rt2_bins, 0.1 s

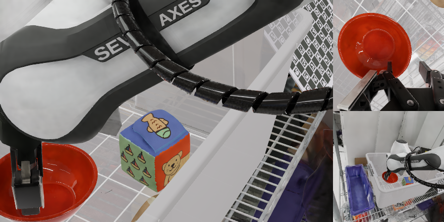R 792 90 98, 13 0 -99, -68 73 -9, 52. Camera 395 404 576, 42 -68 -59, -85 -52 0

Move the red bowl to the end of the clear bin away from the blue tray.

0 127 128 121 125 130 132 103
